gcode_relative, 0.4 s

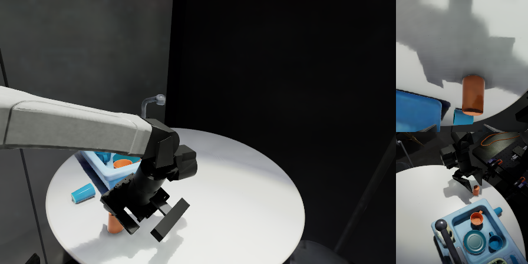R 444 -26 81, 9 46 -88, -99 -3 -12, 66. Camera 193 -361 431, 82 44 -36, 52 -85 13

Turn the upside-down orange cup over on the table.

G91 G1 X-4.8 Y-6.9 Z-7.0 A1.2 B1.6 C0.5 S65.1
